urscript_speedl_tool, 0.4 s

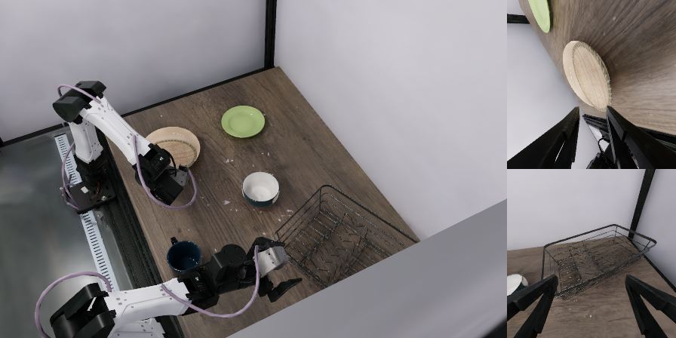R 81 1036 517, 88 28 39, 37 10 -92, 88. L -282 1130 888, 1 69 72, -21 71 -68, 35. Camera 1232, 0 79 61, 100 0 0

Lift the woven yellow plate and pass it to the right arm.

speedl(in_tool([0.000, 0.000, 0.000, 0.00, 0.00, 0.00]), a=5) # right
rq_move(0) # right
speedl(in_tool([-0.042, 0.117, -0.014, 0.41, 0.20, 0.04]), a=5) # left
rq_move(153) # left
